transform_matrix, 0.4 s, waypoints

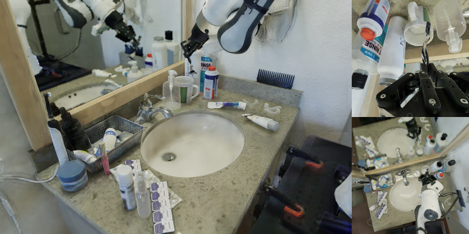R 678 -188 237, 64 -21 -74, 24 97 -7, 13. Camera 112 573 503, 55 -66 -51, -77 -64 -1
matrix: -0.732 0.245 0.636 0.678 0.137 0.967 -0.214 -0.188 -0.668 -0.070 -0.741 0.237; gripper: 0.013

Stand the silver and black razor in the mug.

matrix: -0.674 0.116 0.730 0.723 0.026 0.991 -0.133 -0.206 -0.739 -0.071 -0.670 0.223; gripper: 0.000
